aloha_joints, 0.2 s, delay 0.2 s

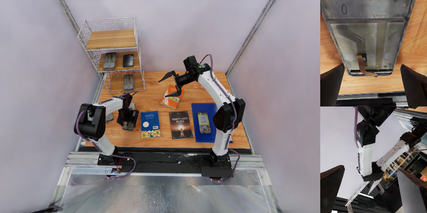R joints 22 113 112 -61 -57 78, 341 2 299, -6 87 -49, -68 -39 -62, 83. L joints -11 99 55 -47 1 -5, 233 252 17, -3 -2 -100, -11 -99 3, 84. Camera -114 11 864, 51 2 -86, 2 -100 -1
[-0.193, 1.726, 0.953, -0.826, 0.018, -0.086, 0.99, 0.378, 1.971, 1.955, -1.073, -0.987, 1.366, 0.99]

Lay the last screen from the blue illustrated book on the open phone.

[-0.203, 1.732, 0.956, -0.808, -0.015, -0.084, 1.00, 0.378, 1.971, 1.955, -1.073, -0.987, 1.366, 1.00]
